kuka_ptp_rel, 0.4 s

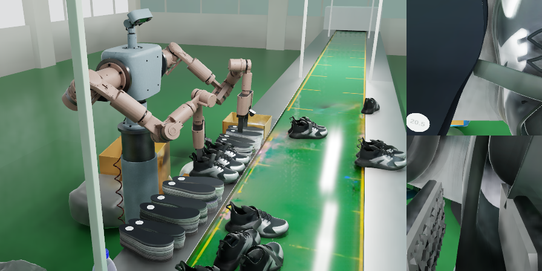R joints -46 113 36 -71 31 105 49, 288 82 98, -2 18 -98, 31 -93 -18, 24. L joints -136 -73 136 -106 -53 123 -61, 429 337 180, -5 0 -100, 0 -100 0, 81. Camera 948 -1676 890, -32 88 -34, 94 34 0

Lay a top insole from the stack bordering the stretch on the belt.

R: PTP_REL {A1 7.15, A2 -1.50, A3 1.39, A4 -4.97, A5 6.57, A6 6.59, A7 4.05}
R: GRIP(29.0)
L: GRIP(81.5)
